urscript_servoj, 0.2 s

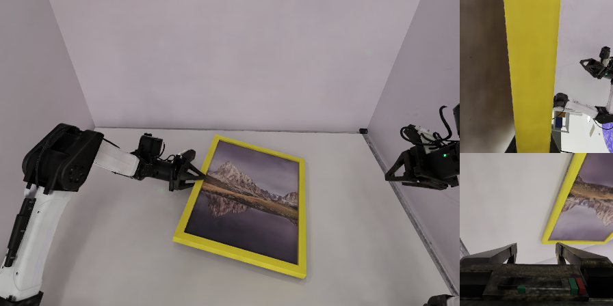R joints -12 73 70 -66 -25 -5, 281 -383 232, 40 33 -85, -5 94 34, 46. L joints -19 139 84 15 75 -51, 421 88 71, -12 -98 -17, -1 -17 99, 21. Camera -168 3 688, 76 0 -65, 1 -100 1
servoj([-0.2064, 1.2656, 1.2228, -1.1545, -0.4280, -0.0882]) # right
rq_move(126) # right
servoj([-0.3253, 2.4307, 1.4655, 0.2677, 1.3133, -0.8938]) # left
rq_move(197) # left

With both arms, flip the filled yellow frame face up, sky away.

servoj([-0.2066, 1.2640, 1.2223, -1.1768, -0.5033, -0.1017]) # right
servoj([-0.3253, 2.4307, 1.4646, 0.2675, 1.3136, -0.8916]) # left
rq_move(255) # left
